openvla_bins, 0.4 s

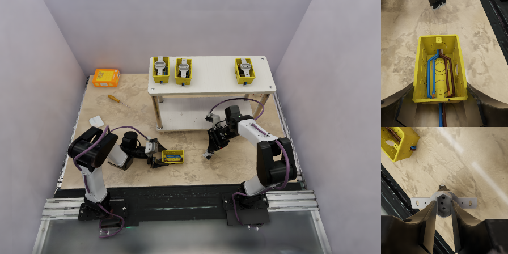R 95 103 994, -66 36 66, 62 -24 75, 22. L -113 146 1012, 98 11 18, 0 86 -51, 60. Camera 983, 3 -50 -87

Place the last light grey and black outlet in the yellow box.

97 127 106 137 177 148 0 128 128 128 128 128 128 58
